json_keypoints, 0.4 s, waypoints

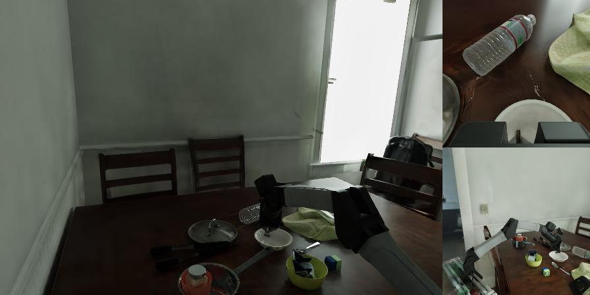R 574 -301 54, 42 -63 -65, -85 -52 -4, 5. Camera 119 568 572, 60 -77 -22, -78 -62 3
{"arm": {"points": [524.3, -225.0, 132.9, 585.0, -294.1, 54.8, 563.7, -307.1, 53.8]}}

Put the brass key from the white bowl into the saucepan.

{"arm": {"points": [526.8, -225.8, 191.3, 594.4, -299.0, 123.6, 576.2, -310.3, 121.1]}}
